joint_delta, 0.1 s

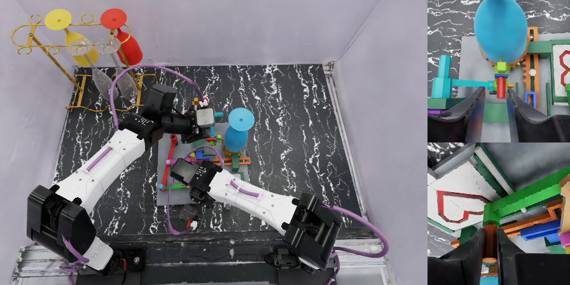R joints 58 111 84 -61 4 -92, 234 -17 71, 6 -3 -100, 50 87 1, 15. L joints -27 105 83 -23 46 43, 371 0 182, 11 -86 -49, -99 -7 -11, 26. Camera 73 -3 839, 37 -2 -93, -2 -100 1

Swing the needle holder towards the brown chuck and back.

R485486476504520490485
